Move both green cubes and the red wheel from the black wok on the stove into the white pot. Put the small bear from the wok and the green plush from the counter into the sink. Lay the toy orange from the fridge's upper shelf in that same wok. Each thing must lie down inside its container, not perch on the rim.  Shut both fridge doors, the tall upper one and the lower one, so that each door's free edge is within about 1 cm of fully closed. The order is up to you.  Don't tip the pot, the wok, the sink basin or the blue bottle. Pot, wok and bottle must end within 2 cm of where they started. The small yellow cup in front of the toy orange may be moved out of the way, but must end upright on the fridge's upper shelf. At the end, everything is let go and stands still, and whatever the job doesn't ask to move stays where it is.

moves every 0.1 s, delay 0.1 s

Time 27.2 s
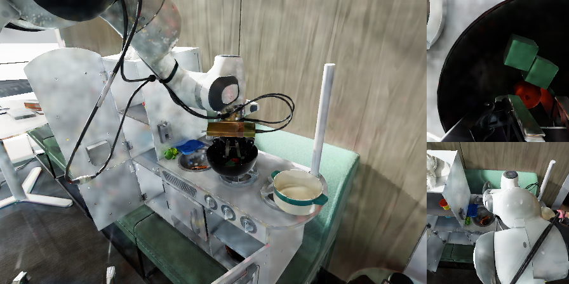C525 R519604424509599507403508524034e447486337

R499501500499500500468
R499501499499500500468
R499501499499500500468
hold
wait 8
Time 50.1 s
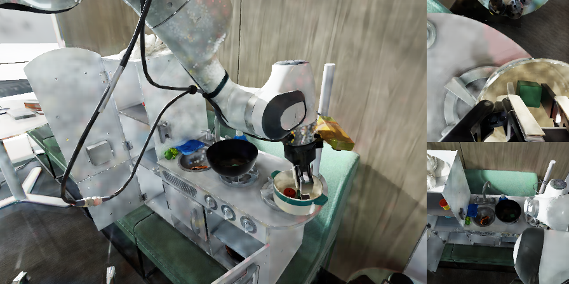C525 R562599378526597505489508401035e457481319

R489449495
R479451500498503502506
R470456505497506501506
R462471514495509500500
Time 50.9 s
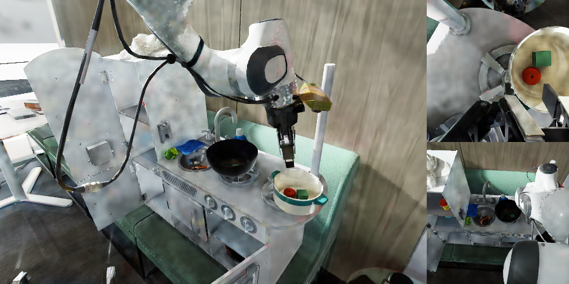C525 R551582389527596502481508402041e448475317

R460502514493514497500
R462501514493514496500
R463500514493514496500
R465499516493514495500
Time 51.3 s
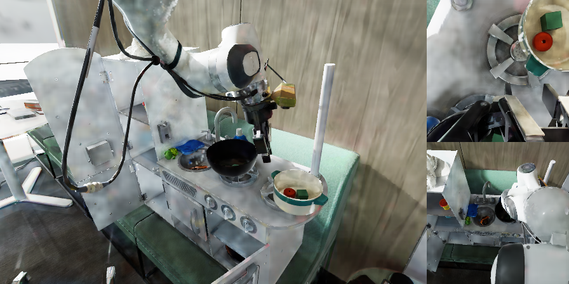C525 R538584398529596495470504405041e445475320

R467499518493514495500
R469498520493514495500
R470499522493514494500
R482499514494511495500
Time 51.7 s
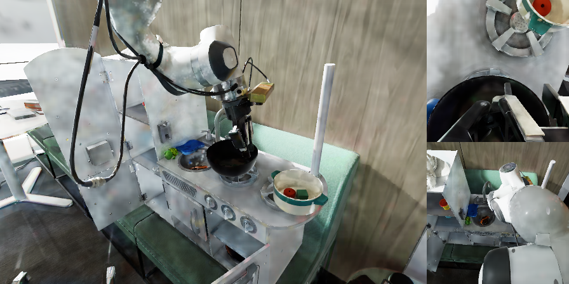C525 R526584405529595489460502408041e441476323

R485500513494510495500
R488500511494510495500
R488499511494510495500
R492498508494508495500
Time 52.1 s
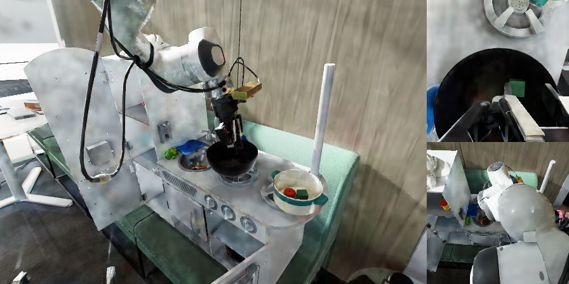C525 R519585411529594484453500412041e440477327

R494497507495507495500
R496497505495506495500
R497496504495506495500
R497496503495506495500
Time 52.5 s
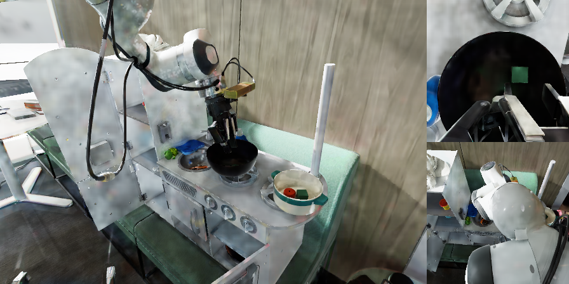C525 R515586414529594481449499414041e440479330

R497496503495506495500
R498496502496506495500
R498496502496505495500
R498496501496505495500
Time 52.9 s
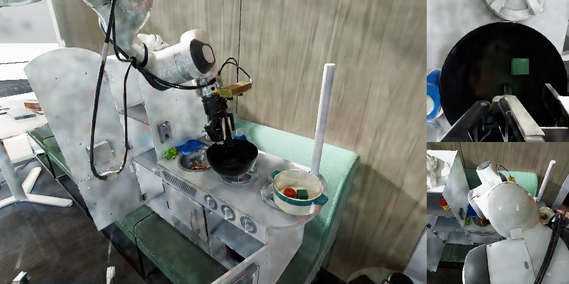C525 R512586417529593479447498415041e439480332

R500496499496504495500
R502495498496504495500
R504495496496504495500
R505495495496503495500
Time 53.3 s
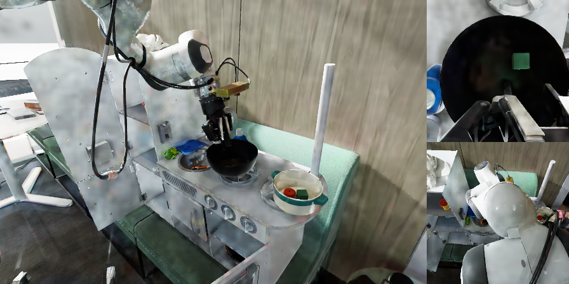C525 R511586418530593479446498416041e439481333

R505495495496503495500
R505495495496503495500
R503496497497502497500
R502497499498502498500
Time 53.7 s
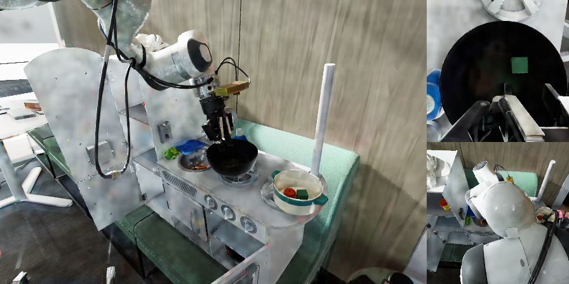C525 R512585417532592476444498417041e439481334

R501499500
R501500500
hold
hold
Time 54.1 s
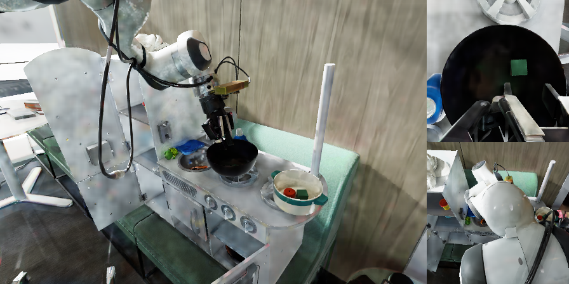C525 R512585417533591474443497418041e439481335

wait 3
R504511496
R509523492
R512532490
R514535489
R513533491
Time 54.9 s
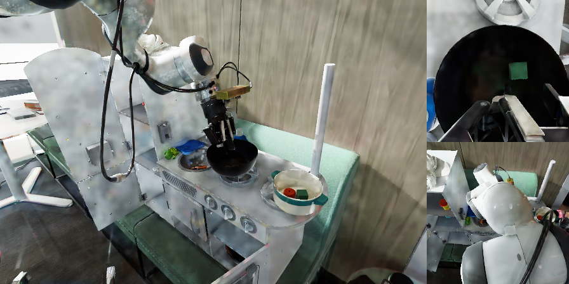C525 R514590415532591472442496418041e440483336

R509522494503499500500
R505512496503499499500
R502505498503499499500
R501502499503499499500
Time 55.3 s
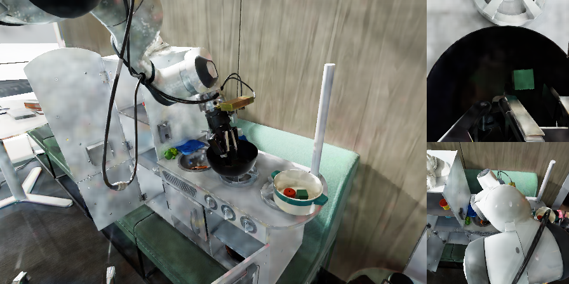C525 R516596414532590472442495419041e442485338

R500502499503499500500
R500502499503498500500
R502507496503499500500
R503509494
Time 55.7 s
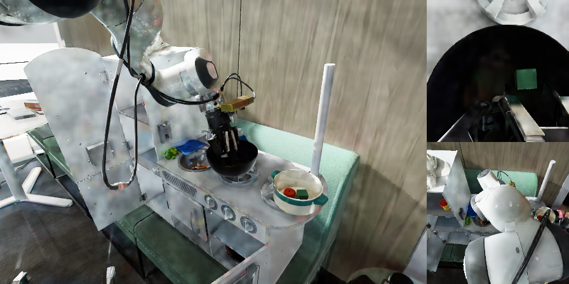C525 R517597414533591473443496418041e442485338

R503510493
R502506494
R502506496
R502506497
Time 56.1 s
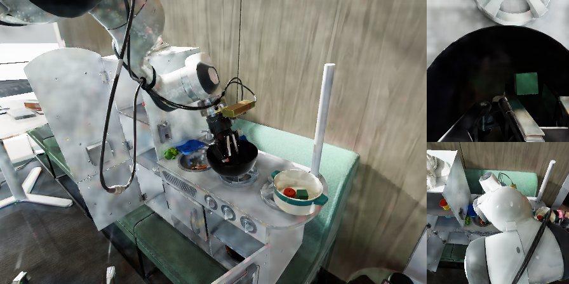C525 R517600413533591474443497418041e442485338

R503507497
R504509497
R504509497
R504507498
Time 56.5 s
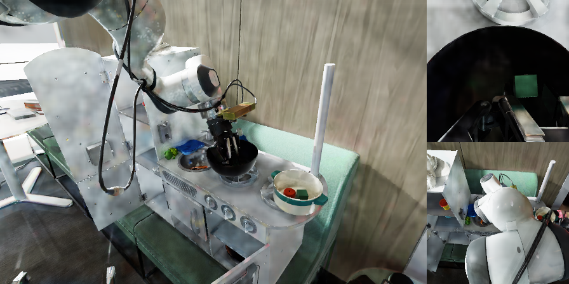C525 R518601412532591475443497418041e442485338

R503505500
R503503501
R502503501
R502503501
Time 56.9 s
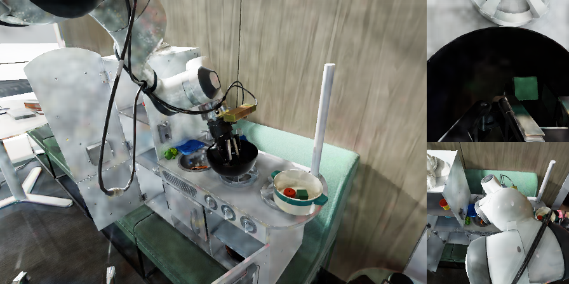C525 R518602411532591475443497418041e443485338

R502502501
R501501501500500500460
R501500501500500500460
R501499501500500500462
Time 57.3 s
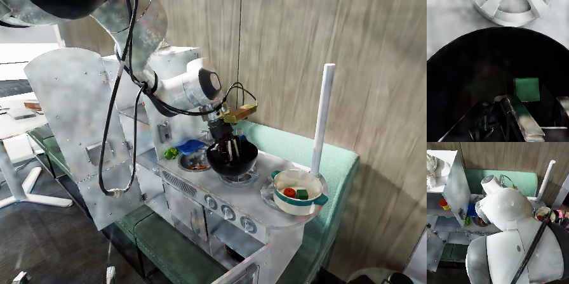C525 R518603411532591475443498418029e443485338

R501499501500500500471
R500499501500500500475
R500499501500500500475
R500499501500500500475
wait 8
R497487501501504500490
R495473501503508500490
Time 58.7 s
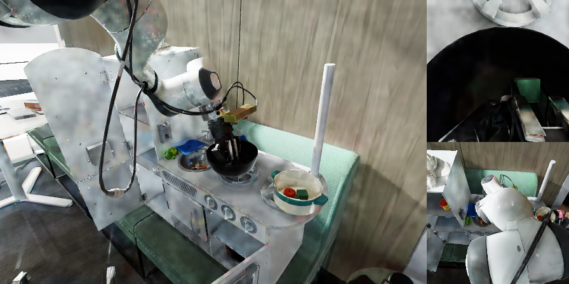C525 R519602412533591475443498418026e443485338

R492461501504512501490
R488452498505515502490
R488451492506519503490
R490454487508521504490
